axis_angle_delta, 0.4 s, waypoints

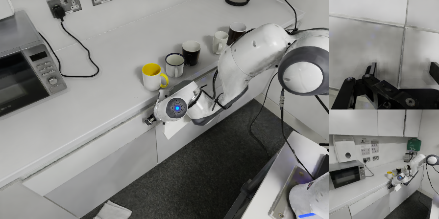R 698 63 -112, 52 -24 -82, 15 97 -19, 88. Camera 277 491 710, 39 -46 -80, -76 -65 0

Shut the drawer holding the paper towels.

position: 2.0 -0.4 -0.2; rotation: -0.36 -0.17 -0.92 3.1; gripper: 8.7
